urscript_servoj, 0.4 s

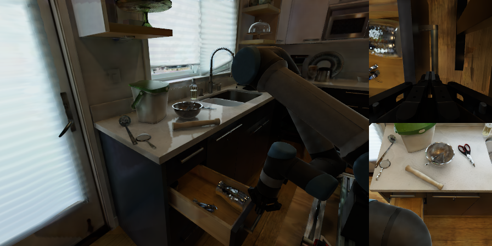R joints -195 -26 153 -224 -88 75, 305 67 -193, 14 0 -99, -99 0 -14, 1. Camera 156 657 393, 63 -68 -36, -74 -67 -2
servoj([-3.4017, -0.4602, 2.6707, -3.9148, -1.5314, 1.3142])
rq_move(252)

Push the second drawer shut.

servoj([-3.3750, -0.4904, 2.5908, -3.8923, -1.5171, 1.3440])
rq_move(255)
